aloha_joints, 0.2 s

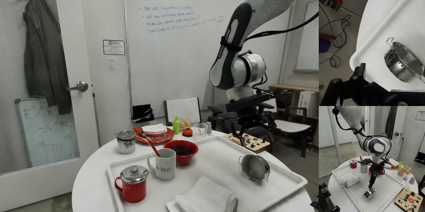R joints 19 42 -29 -115 14 123 33, 448 -106 150, -49 -4 -87, 68 61 -41, 84. Camera 127 475 446, 86 -45 -25, -47 -88 -1
[0.330, 0.728, -0.503, -2.015, 0.252, 2.140, 0.569, 1.00]

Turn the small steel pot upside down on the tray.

[0.162, 0.725, -0.428, -1.976, 0.428, 2.059, 0.460, 1.00]
